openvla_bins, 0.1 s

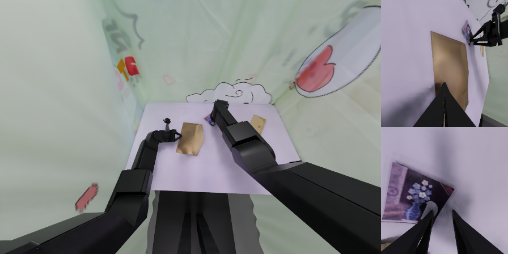R 187 -31 726, 12 50 86, 91 29 -30, 37. L -64 56 671, 73 4 68, 68 -16 -72, 0. Base. Camera 629, 0 -50 -87

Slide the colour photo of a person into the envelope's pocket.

128 127 128 128 127 127 95 128 128 128 128 128 128 0 128 128 128
